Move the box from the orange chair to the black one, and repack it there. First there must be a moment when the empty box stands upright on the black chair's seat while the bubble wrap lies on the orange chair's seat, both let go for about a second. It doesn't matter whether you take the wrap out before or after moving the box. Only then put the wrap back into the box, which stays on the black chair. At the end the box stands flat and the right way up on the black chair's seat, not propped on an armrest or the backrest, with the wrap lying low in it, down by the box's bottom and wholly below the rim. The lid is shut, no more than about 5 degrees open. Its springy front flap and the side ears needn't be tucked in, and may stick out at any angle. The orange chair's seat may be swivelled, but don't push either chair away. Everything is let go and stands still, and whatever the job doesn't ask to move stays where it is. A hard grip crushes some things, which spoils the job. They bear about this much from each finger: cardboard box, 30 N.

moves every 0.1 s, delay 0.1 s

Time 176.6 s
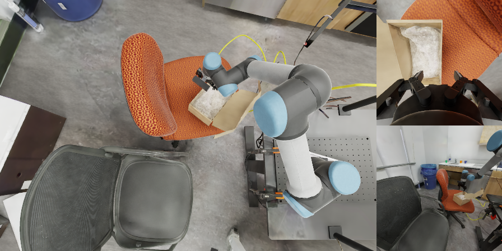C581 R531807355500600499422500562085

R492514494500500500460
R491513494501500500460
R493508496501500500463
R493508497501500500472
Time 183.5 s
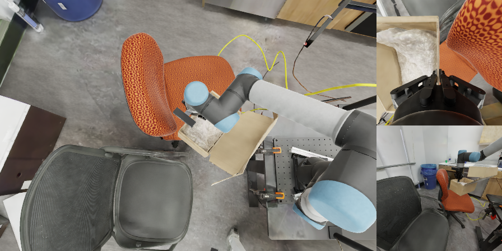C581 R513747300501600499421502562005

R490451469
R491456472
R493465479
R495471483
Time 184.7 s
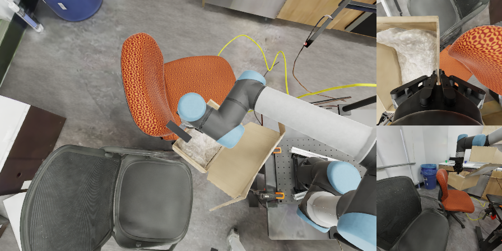C581 R509726286501600499421501562005

hold
R491505494
R470522478
R442548452
R422575423
R417594397
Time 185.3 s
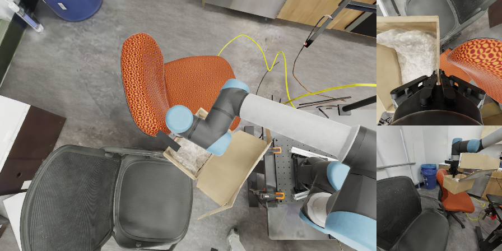C581 R496735275500600500421500562005

R447567427
R457571420
R465574414
R471566422
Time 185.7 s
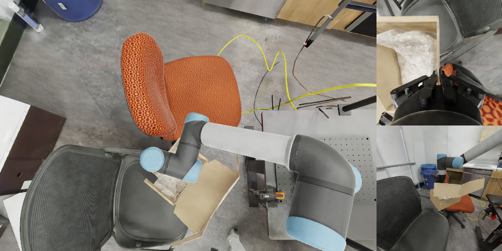C581 R476761245500600500421500562005

R484554438
R493537459
R494532465
R500511491
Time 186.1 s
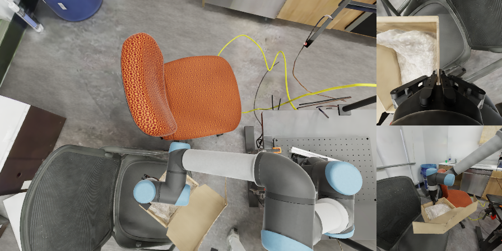C581 R469779222500600500421500562005

R501504500
R501505500
R502505501
R501504501
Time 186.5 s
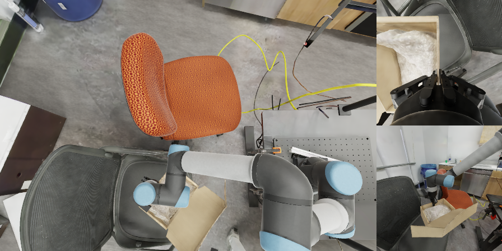C581 R469780221500600500421500562005

hold
hold
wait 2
R494509499
R478533496
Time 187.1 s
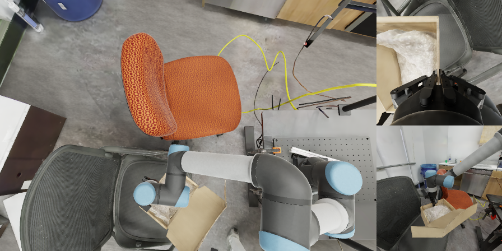C581 R469781221501600500421501562005

R460565491
R451592486
R455604483
R467597483
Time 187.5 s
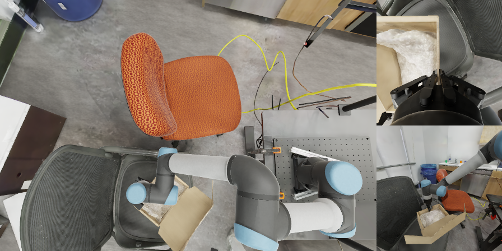C581 R456805218501600500421501562005

R481570487
R492533492
R498508497
R499499498
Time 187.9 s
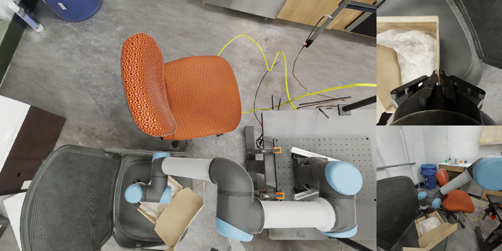C581 R449827214501600500421501562005

R499499498
R499499498
R500499498
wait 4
R500505500
R500511500
R500515500
R500515500
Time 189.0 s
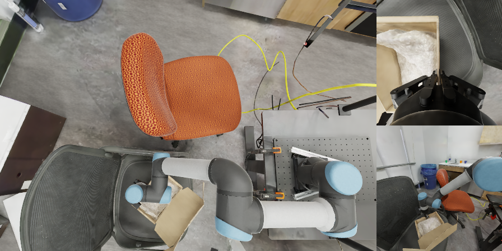C581 R449829214501600500421501562005

R500516500
R500514500
R500511500
R501506500
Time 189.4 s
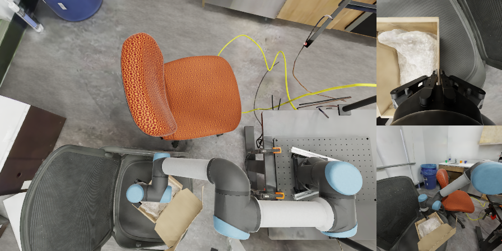C581 R448833214500600500421500562005

R502505500
R505504504500506500495
R508504507500511500514
R511504510500515500500
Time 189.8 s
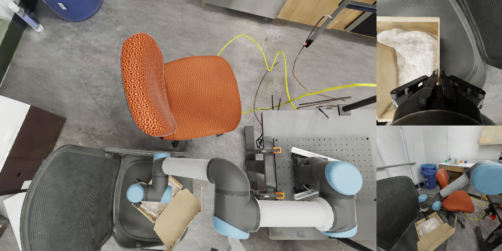C581 R449834214500600500423500564005

R512503511500514499500
R512501511500515499490
R511499512500515500486
R510498511500515500486
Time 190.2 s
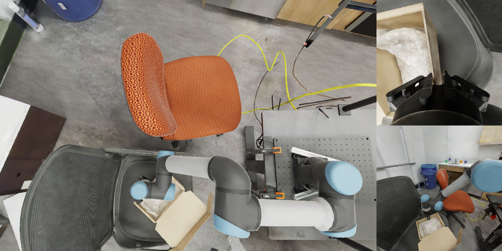C581 R453835217501600500436501577012

R510498511500515500500
R510498510500515500500
R510497510500515501500
R506497507500509501500
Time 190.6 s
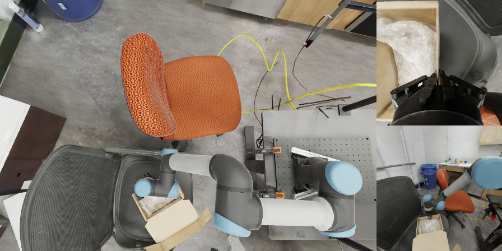C581 R457836220501600500451501587005

R501496505500504501495
R498497503500500500522
R498497503500500500523
R498497503500500500523
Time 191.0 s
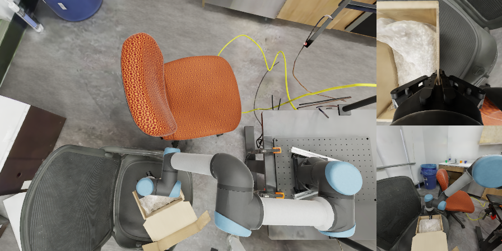C581 R459836221501600500456501590009

R498497503500501501513
R499498502
hold
hold
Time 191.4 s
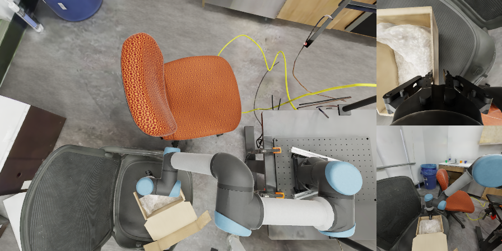C581 R458835221500600500457500590027

hold
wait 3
R500488500
R500476500
R505462497504500501506
